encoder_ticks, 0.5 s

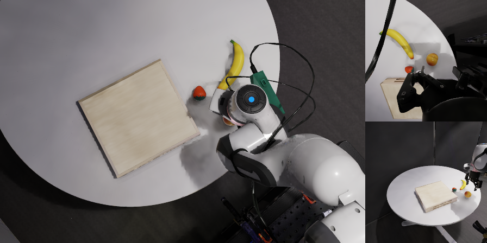R joints -10 20 0 -140 -1 159 -83, 473 -90 121, -1 -1 -100, -96 27 1, 84. Camera 458 139 1480, 8 -7 -99, -65 -76 0
1930,2273,2044,460,2033,3853,1102,84

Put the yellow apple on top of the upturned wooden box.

1904,2315,2061,482,2049,3882,1069,84
